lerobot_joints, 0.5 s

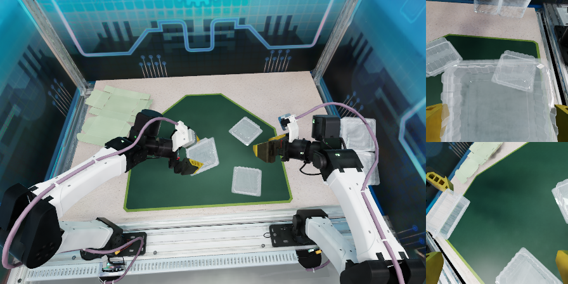R joints -2 49 42 -38 -48 -1, 230 -186 213, 49 73 -47, 53 -68 -51, 92. L joints -32 76 48 -13 46 30, 228 21 187, 7 -88 -46, -100 -9 3, 83. Camera -136 -6 824, 53 -3 -85, -6 -100 0
{"right_j1.pos": -1.7, "right_j2.pos": 48.7, "right_j3.pos": 41.9, "right_j4.pos": -38.1, "right_j5.pos": -48.1, "right_j6.pos": -1.1, "right_grip.pos": 99, "left_j1.pos": -32.0, "left_j2.pos": 75.7, "left_j3.pos": 48.5, "left_j4.pos": -13.3, "left_j5.pos": 45.8, "left_j6.pos": 30.1, "left_grip.pos": 89}

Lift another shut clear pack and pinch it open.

{"right_j1.pos": 20.6, "right_j2.pos": 59.1, "right_j3.pos": 31.1, "right_j4.pos": 5.2, "right_j5.pos": -58.1, "right_j6.pos": -23.6, "right_grip.pos": 100, "left_j1.pos": -30.2, "left_j2.pos": 71.1, "left_j3.pos": 40.5, "left_j4.pos": 11.2, "left_j5.pos": 58.0, "left_j6.pos": 16.5, "left_grip.pos": 74}
